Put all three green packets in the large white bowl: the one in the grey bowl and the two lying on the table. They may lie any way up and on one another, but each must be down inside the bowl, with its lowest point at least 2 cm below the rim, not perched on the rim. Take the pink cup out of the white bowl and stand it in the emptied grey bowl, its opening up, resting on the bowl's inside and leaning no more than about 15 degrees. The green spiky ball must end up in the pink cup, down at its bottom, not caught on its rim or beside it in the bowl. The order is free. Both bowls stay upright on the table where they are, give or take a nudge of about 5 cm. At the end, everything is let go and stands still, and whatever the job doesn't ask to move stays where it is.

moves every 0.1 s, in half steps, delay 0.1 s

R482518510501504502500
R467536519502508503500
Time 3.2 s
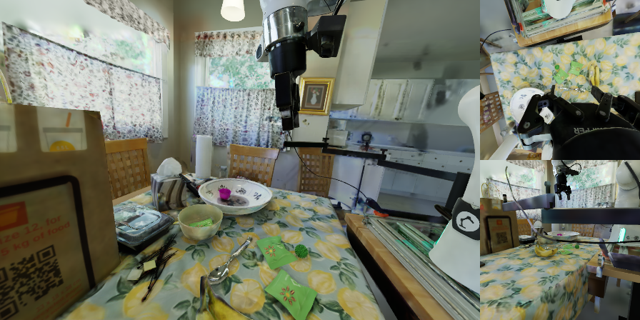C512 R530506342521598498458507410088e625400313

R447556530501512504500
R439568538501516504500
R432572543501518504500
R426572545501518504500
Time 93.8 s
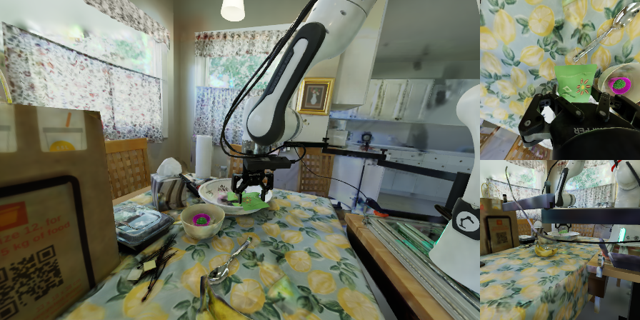C512 R515571382504600503404504471082e574420331

R435498560495496503490
R426498569495496503490
R436498555493496505490
R434498559495496506490
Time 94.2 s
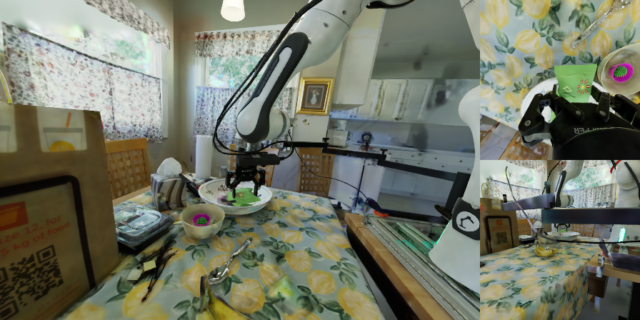C512 R509571393504600503404505471082e570425335

R432500563495496506490
R425498570495496506490
R435498553495496506490
R433498557495496506490
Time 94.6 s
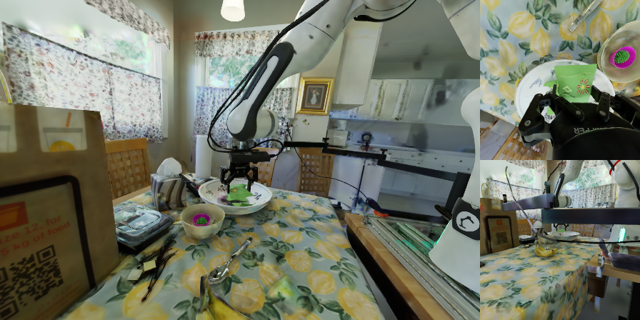C512 R503571403504600503404505471082e567430339

R431500558493496507490
R429498559493496507490
R431498556493496507490
R437504547493496507490
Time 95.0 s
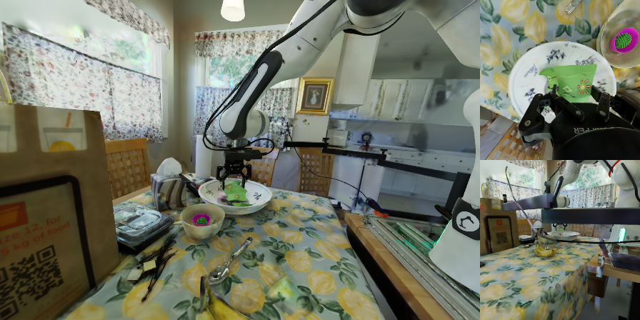C512 R498571412504600503404505471082e564435344

R444508535493496507490
R447510525493496507490
R452508519495496506490
R456504514493496507490
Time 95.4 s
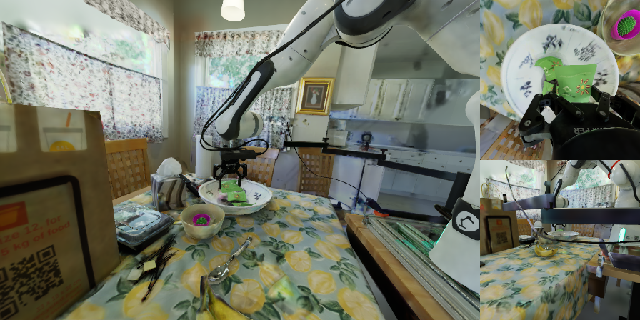C512 R494573418504600503404505471082e562441347

R458502513494496509490
R459500512494496509490
R462498512494496509490
R464498508493496507490
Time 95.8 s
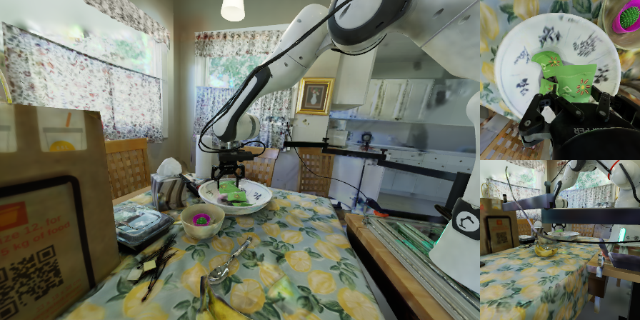C512 R492575421504600503404505471082e560444349

R466494504493496507490
R467492499493496507490
R470490496493496507490
R471490494493496507490
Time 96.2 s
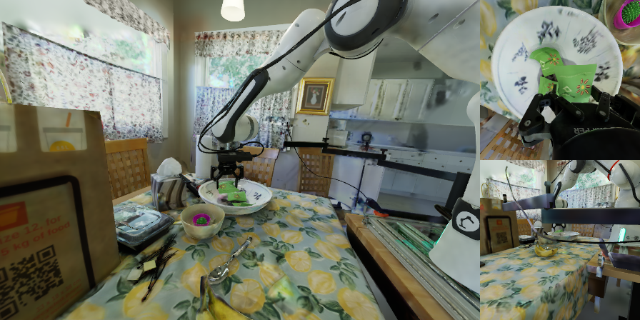C512 R491576422504600503404505471082e560446350

R474490494493496507490
R474490494494496509490
R478490496495498506490
R486494498
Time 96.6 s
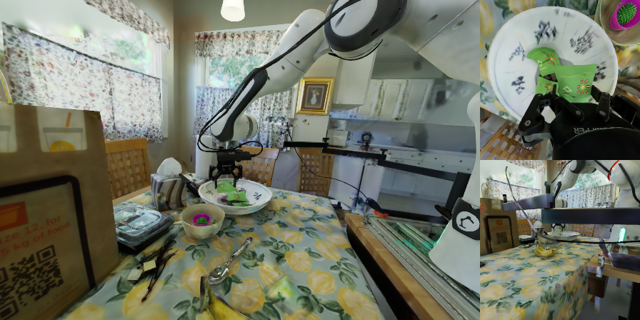C512 R489575421502600501405502470082e560446350

R493496497
hold
hold
hold
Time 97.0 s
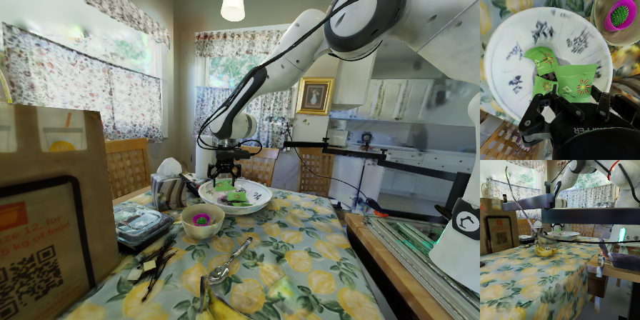C512 R487574421501600500405501470082e560447351

hold
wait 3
R501518502
R504534502
R502536503
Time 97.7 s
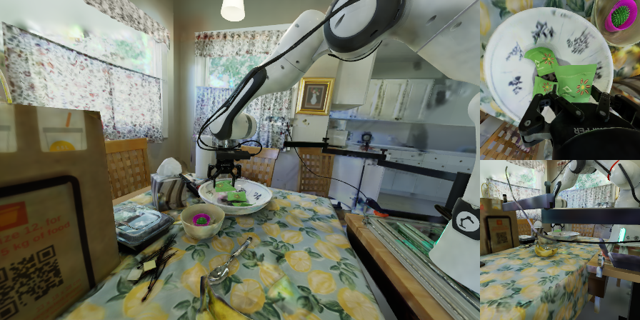C512 R488575421501600500405501470082e560447351

R501540504
R496538508
R494534509
R493530507
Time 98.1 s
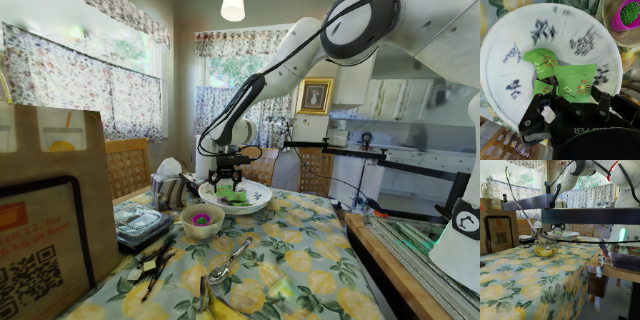C512 R489581420503600499405502470082e559450351

R493526507
R493520507
R493520507
R493520507
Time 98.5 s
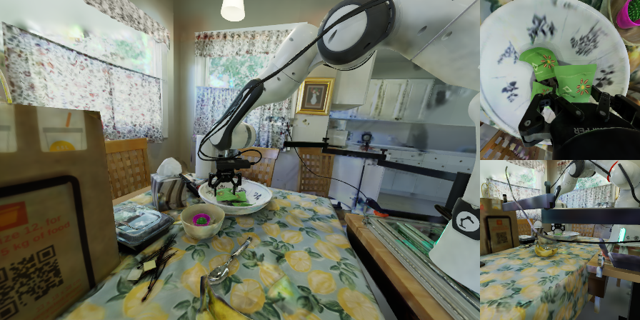C512 R489584420503600499405502470082e558452352

R493518507
R493514507
R493508507
R493504507
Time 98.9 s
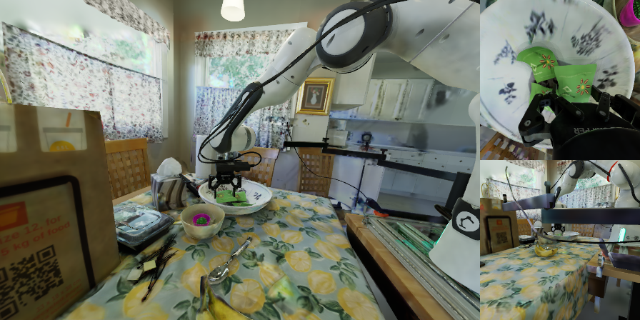C512 R489586420503600499405502470082e558454353

R493502507
R495502506502500503514
R497502502502500503506
R498502501501500502506
